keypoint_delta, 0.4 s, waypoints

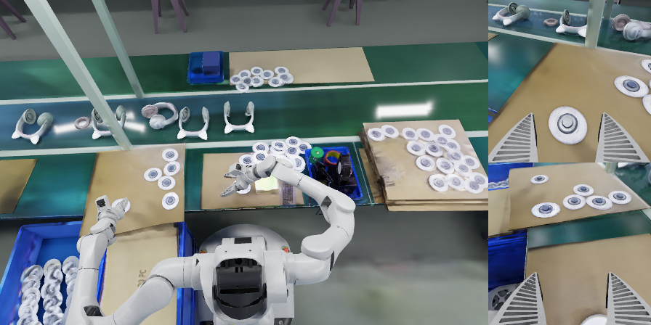R -136 1337 702, -69 71 10, 14 0 99, 100. L -649 1297 590, -30 68 67, 92 1 40, 100. Camera 1414, -2 85 53, 100 3 0

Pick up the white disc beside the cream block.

R617497542519504480484504473 L500500500504500502496500498
